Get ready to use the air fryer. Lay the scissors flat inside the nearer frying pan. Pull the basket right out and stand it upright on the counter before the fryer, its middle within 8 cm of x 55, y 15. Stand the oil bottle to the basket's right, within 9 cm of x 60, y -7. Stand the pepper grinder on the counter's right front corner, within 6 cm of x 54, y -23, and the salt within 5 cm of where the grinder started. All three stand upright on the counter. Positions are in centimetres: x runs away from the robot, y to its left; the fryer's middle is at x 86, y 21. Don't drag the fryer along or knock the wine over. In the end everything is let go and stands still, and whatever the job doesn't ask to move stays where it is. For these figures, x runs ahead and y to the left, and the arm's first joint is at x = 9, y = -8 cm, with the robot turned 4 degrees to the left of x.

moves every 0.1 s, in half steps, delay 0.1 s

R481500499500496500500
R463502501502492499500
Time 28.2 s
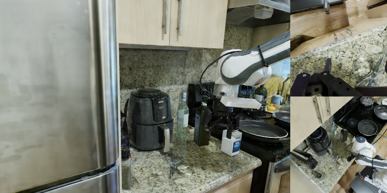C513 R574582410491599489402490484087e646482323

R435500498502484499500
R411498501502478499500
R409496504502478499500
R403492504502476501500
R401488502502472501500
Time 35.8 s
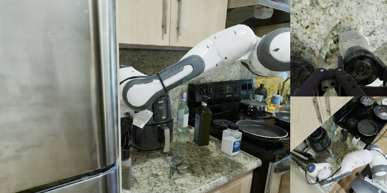C513 R479598408500600501471501404053e591498376

R501440496
R500444494
R500450492
R497462490
R495472489
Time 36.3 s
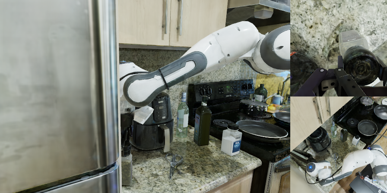C513 R479594409500600502471502404053e592497375

R495474489
R495476489
R493476490
R493482492
R494490493
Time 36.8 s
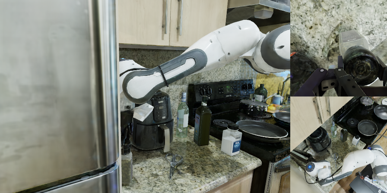C513 R479591408501600501470501405053e592497375

R497496497
hold
R501504502
R501504502
R501504502
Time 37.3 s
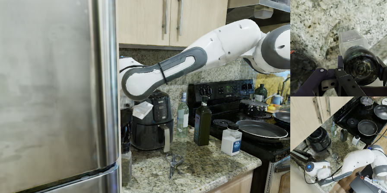C513 R479590407501600500471500404053e592497374

R501504502
R501504502
R501504502
R501504502
R499504502
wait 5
R514496506
R532496516500504500490
R559492529500508500490
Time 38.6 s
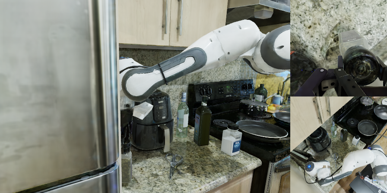C513 R479591408501600500471500404053e592497375

R582488536502512499490
R576486530502510501490
R581484528505512503490
R587484526505514503490
R577488521505512503490
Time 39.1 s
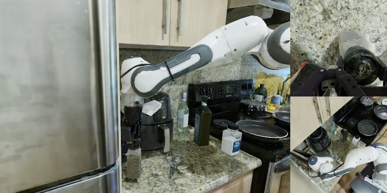C513 R491590415502600497464498407053e599492374

R585488527505514503490
R591490532507516502490
R579492529507514502490
R584490531507516502490
R589490532506518505490
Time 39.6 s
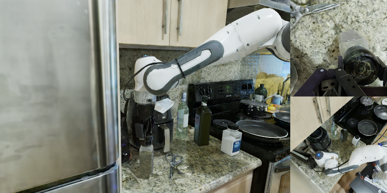C513 R502589420503600498457499410053e606488371

R577490527506516505490
R584490531506518505490
R589490532505520503490
R576490525505518503490
R581490528505520503490
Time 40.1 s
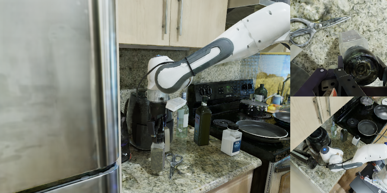C513 R517588426503600497447499415053e612484367

R586490531506522505490
R574490526507518504490
R581492528507520504490
R588492528507524502490
R576492523505520503490
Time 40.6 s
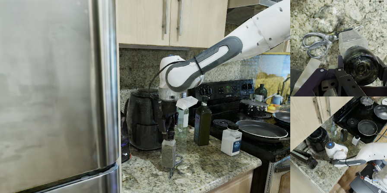C513 R530588432503600497438500422053e618481363

R581492528506524505490
R586492529506526505490
R574492524506522505490
R580494524507524502490
R585494525507526502490
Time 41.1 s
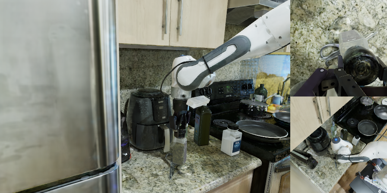C513 R543588437502600497429500430053e623480360

R571494521507524502490
R578494523507526504490
R584494523506528505490
R572494518506526505490
R578496518507528502490
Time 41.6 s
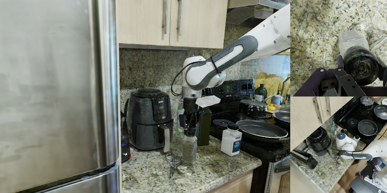C513 R555588442502600497422500438053e626479357

R584496517507528502490
R570496513507524502490
R579496512507526502490
R586498510507528502490
R573498508507524502490
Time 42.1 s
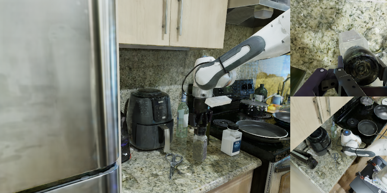C513 R570589445502600497414500449053e630478353

R581498505507524502490
R584498502507526502490
R569496500507522502490
R576498496507522502490
R584498494507522502490
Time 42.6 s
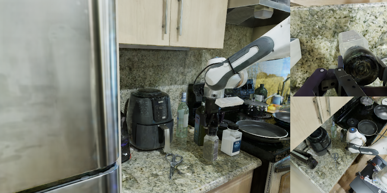C513 R582590447502600496409500458053e633478350

R567498495507520502490
R575498494509520502490
R582498495509520502490
R591500496509520502490
R598500498508518500490
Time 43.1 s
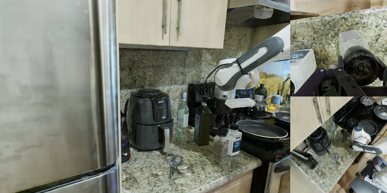C513 R595590446501600496406500467053e636477345

R595498505508516500490
R595498510508512500490
R591498517508508498490
R586500523508504498490
R581500526508502498490
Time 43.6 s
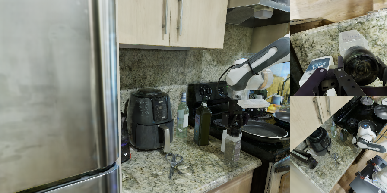C513 R612591448499600496403498477053e638478342

R576500530508500498490
R572502531507500496490
R568502534507500496490
R563504538505498496490
R562504540505498496490
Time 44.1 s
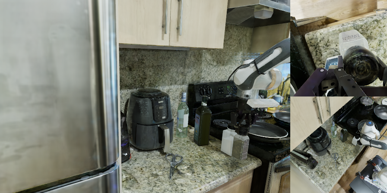C513 R622591451499600497403498477053e639478343

R558508541505498494490
R556510540505500494490
R543508533503500495490
R536512529503500495490
R531516526503498495490
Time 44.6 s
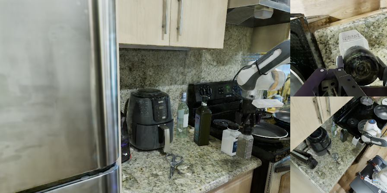C513 R630592455498600497403498477053e639477347

R528514523505498494490
R525516522505498494490
R522516518505500494490
R522516517505500494490
R519518515505500494490
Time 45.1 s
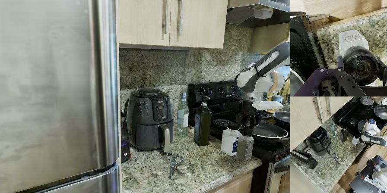C513 R631595457499600497403498477053e639477350

R519518513505500496490
R518514511505500496530
R519510509503500497530
R517506508503500497530
R517504508505498496524
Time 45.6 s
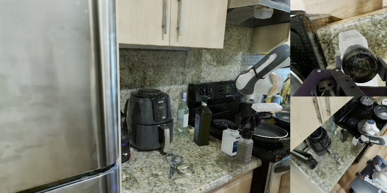C513 R631597458499600497403498477064e638478352

R515504508505498496515
R514504506503500497506
R513504502
R511506501
R504504499
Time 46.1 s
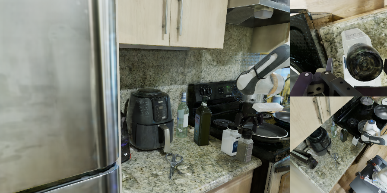C513 R633597459500600499403499477083e639478352

R499504498
R498502499
hold
hold
hold
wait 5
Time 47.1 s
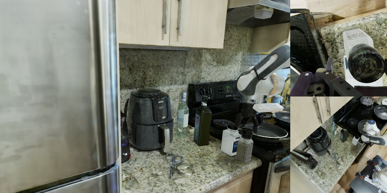C513 R633598459500600499403500476083e639478351

R498482499
R493466498
R491446497
R488428495
R482420503
R477418513
R467430535
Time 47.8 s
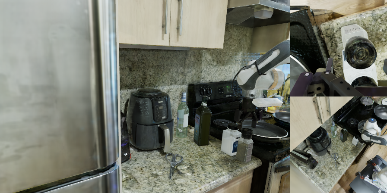C513 R632590460500600501403500477083e639477349

R462446547
R464464548
R466488546493500498500
R471506542491500498500
R473514535492500500500
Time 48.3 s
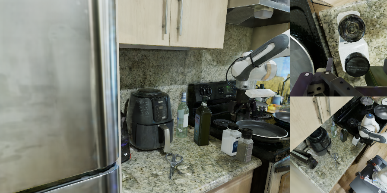C513 R626582468501600503403501476083e638478352

R477514530492502500500
R480508523494502502500
R482506518
R481508514
R483510511
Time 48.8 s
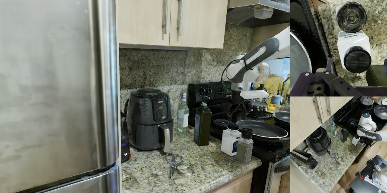C513 R625585473502600501403502476083e636478359

R481512512
R481514514
R483508511
R483504511
R484498509
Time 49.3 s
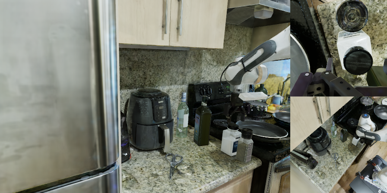C513 R624588473503600500403502476083e636479361

R484496509
R483496507
R483496507
R487498504
R492500502
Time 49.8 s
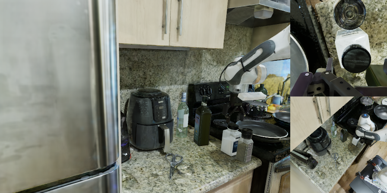C513 R622587474501600500403501476083e635479362

hold
hold
R504498499
R503498497
R501498498
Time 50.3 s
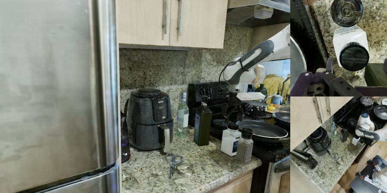C513 R622588475500600500403500477083e635479362

R501498496
R501498496
R501498496
R501498496
hold
hold
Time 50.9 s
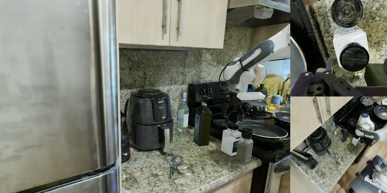C513 R622588475501600500403500477083e635479363

hold
R501508502
R503518503
R504534505
R505548509
R503550512
R502548514
R501536512
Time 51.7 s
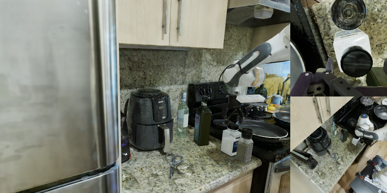C513 R623593475501600497403500478083e634480365

R501524510
R500516508504498501492
R500512508506498500492
R500510508506498500460
R502510506504498501460
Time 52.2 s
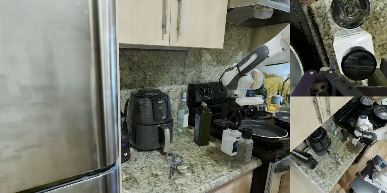C513 R623595476501600498403501478073e634480367

R501508502502498501460
R502504499501498502460
R502502499500498500460
R502502499500500500460
R502502499500500500460
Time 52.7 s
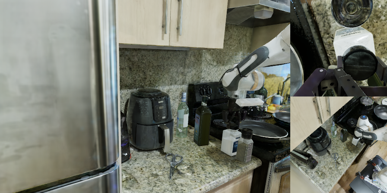C513 R623596476501600499403500477055e634480367

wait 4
R494486502
R489470505
R483454507
R478440511
R478440511
R479444506
R484452501
R485458498
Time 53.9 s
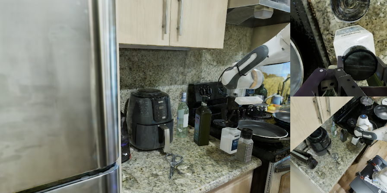C513 R622594478500600500403500476055e634480367

R487458498
R487458498
R489462497
R492474494
R496488493
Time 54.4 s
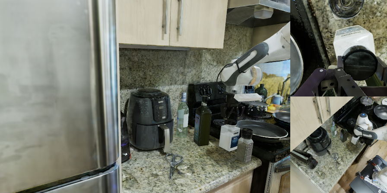C513 R620588478500600500403500476055e634480366

R501500496
R503506497
R504506499
R502506501
R502506501
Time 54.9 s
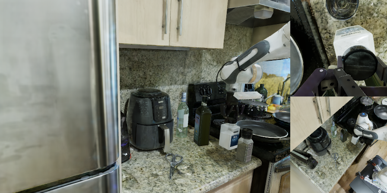C513 R620588477500600499403500477055e634480365

R486504496
R469500493
R442494482502498499490
R424486470
R428484467502496499490
R431478456
R435474448
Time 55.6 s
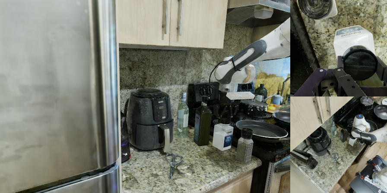C513 R606587474500600499403500476055e633479363

R439472443501496498490
R438472437
R436474433
R439476435502496499490
R439478435
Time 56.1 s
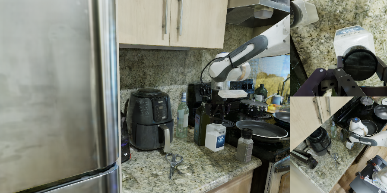C513 R594583465500600498403500474055e632478358

R439478435502496499490
R439480435
R435480436502496499490
R431482437
R432484439501496502490
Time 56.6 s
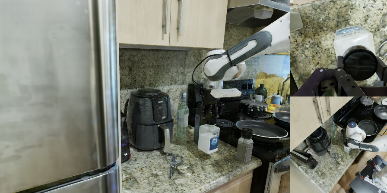C513 R580580454501600499404501472055e632478352

R430486439501496502490
R428486440501496502490
R429488442501496502490
R425488445501496502490
R423490445499496502490
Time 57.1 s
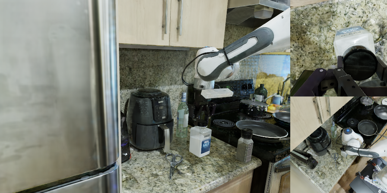C513 R565579442502600500405502468055e631478349

R425488449499496502490
R419488453499496502490
R415488458499496502490
R413490461499494502490
R408496465497494503490
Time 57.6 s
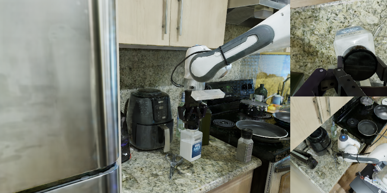C513 R552578433502600501406502465055e630478348

R405500468497494503490
R405502470497496503490
R402504473496496501490
R400504473496496501490
R401506477498494501490
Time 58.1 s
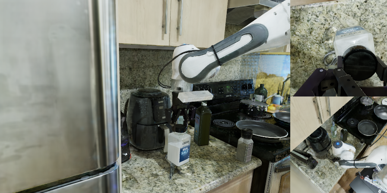C513 R535578424501600500408501462055e625478351

R401508481498494501490
R401508483499494498490
R403510489499494498490
R401512490499494498490
R399514490499494498490
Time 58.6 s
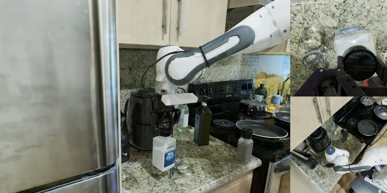C513 R518580417500600499409500459055e618481358

R402516492501494498490
R399518490501494498490
R397520491499494498490
R402522493
R401526496499494498490
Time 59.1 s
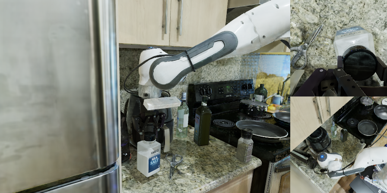C513 R501583413500600499410500456055e608485366

R401530498
R416526500
R423528502499496498490
R435528505
R442528507
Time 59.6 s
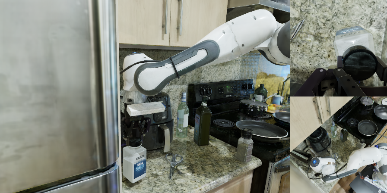C513 R488587411500600499411500454055e599491372

R456522507
R467524508
R477524507
R481524508
R484524509504496499490
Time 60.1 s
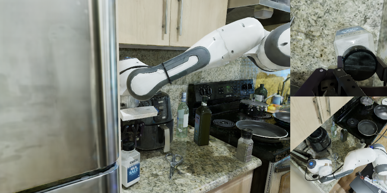C513 R483591410501600498411500454055e595495375

R484520509
R486520508
R486520508
R484522509
R484518511503498503529
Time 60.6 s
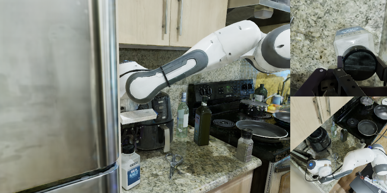C513 R483594410502600498412501453055e593496376

R484516511503498503529
R484512511503498503529
R486512510503498503522
R490518507502498501513
R493522504502498501505
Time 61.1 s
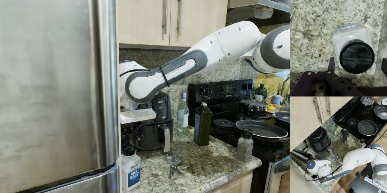C513 R482593411501600498412500453081e593497376

R493522504
R495520504
R497514503
R501508502
hold
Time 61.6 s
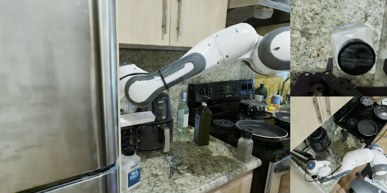C513 R481596411501600499412500452083e592498376

hold
R502496499
R502496499
R502496499
R502496499
R504496499
R504496499
R504496499
R504496499
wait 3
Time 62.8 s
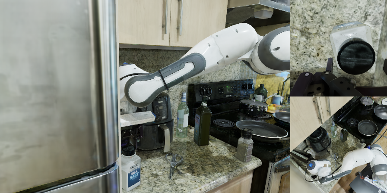C513 R481596411500600499412500452083e592498376

hold
hold
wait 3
R502484501
R505468503
R508452506500502500500
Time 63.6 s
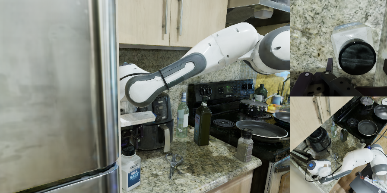C513 R481595411500600500412500452083e593497376

R514442506
R530438516497512497500
R543436527495520497500
R558446539493530498500
R570460546493536498500
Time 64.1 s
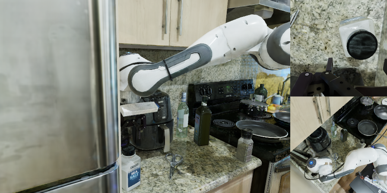C513 R486584417500600503409501459083e597493374

R571474542493534498500
R575496536493534498500
R578512531491536498500
R575522528492536500500
R571536527494536502492
